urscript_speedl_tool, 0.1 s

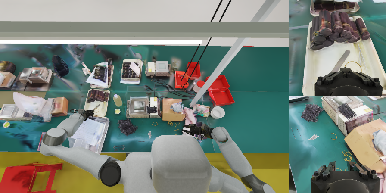R 318 1160 276, -57 76 30, 47 1 88, 32. L -487 1276 478, 12 79 60, 98 -1 -18, 0. Camera 1330, 0 90 44, 100 0 0

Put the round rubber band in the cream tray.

speedl(in_tool([0.000, 0.000, 0.000, 0.00, 0.00, 0.00]), a=5) # right
rq_move(164) # right
speedl(in_tool([-0.056, -0.003, 0.062, 0.00, 0.00, 0.00]), a=5) # left
rq_move(255) # left
